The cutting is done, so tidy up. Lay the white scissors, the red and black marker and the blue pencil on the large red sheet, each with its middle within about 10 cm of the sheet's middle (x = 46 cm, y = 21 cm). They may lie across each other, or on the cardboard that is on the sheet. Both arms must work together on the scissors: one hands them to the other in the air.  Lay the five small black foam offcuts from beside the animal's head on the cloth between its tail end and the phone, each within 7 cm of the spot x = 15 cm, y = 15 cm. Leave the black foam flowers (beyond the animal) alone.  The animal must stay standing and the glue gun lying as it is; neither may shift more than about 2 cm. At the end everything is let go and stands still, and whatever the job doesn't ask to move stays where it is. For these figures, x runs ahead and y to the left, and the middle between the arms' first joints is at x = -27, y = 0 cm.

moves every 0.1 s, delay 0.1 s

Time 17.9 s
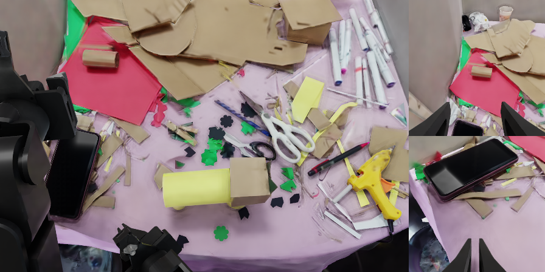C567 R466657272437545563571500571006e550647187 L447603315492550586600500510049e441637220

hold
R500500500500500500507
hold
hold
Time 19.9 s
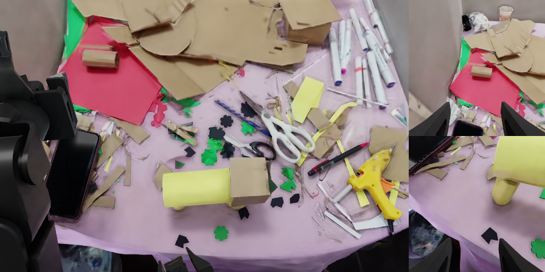C567 R490650260465559573590500544045e556647169 L447603315492550586600500510049e441637220

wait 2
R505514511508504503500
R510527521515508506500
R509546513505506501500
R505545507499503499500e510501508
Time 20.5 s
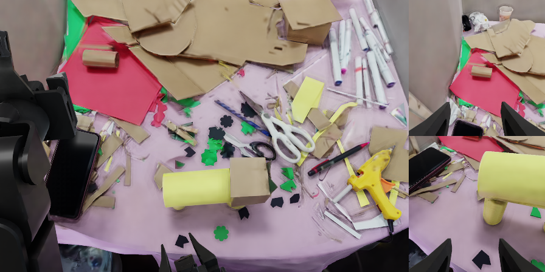C567 R492653267466543584593500537045e558647170 L447603315492550586600500510049e441637220

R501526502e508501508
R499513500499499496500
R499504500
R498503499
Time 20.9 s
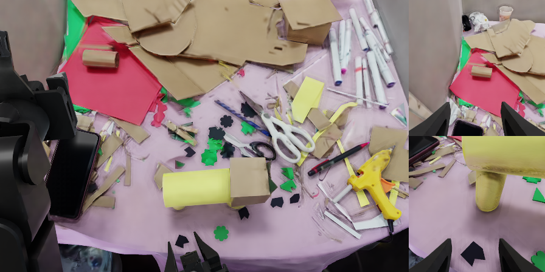C567 R493659268468543584593500536045e560647171 L447603315492550586600500510049e441637220

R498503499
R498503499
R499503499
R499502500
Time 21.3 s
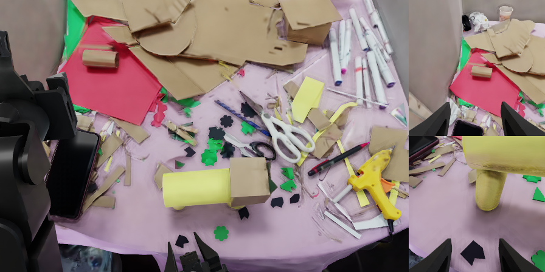C567 R493660268468544584593500536045e560647171 L447603315492550586600500510049e441637220

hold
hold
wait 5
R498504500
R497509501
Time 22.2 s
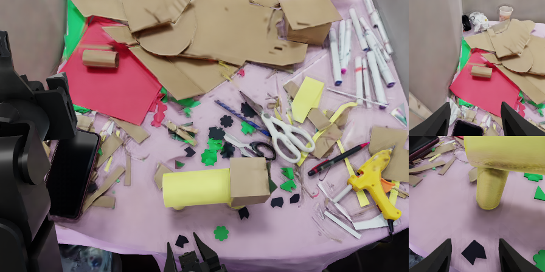C567 R493661268468544584594500535045e560647171 L447603315492550586600500510049e441637220

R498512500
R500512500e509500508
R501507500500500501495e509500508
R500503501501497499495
